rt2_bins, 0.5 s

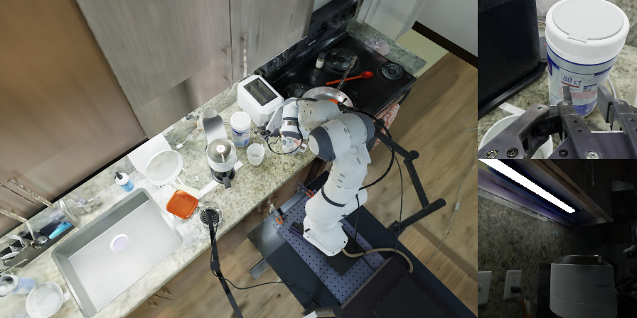R 553 -81 187, 75 35 -56, 43 -90 1, 32. Camera -83 552 1556, 37 -29 -89, -63 -77 -1

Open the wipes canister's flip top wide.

0 133 145 152 157 76 80 164
